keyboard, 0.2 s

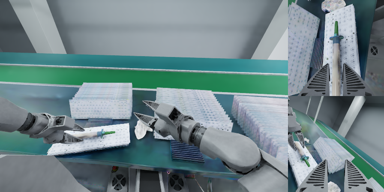R -10 339 372, -65 25 72, 58 -44 68, 54. L -313 498 352, 24 88 42, 14 40 -91, 41. Base. Camera 568, 0 59 81, 100 0 0

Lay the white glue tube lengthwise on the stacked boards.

R> z2 L> a2 r5 s1
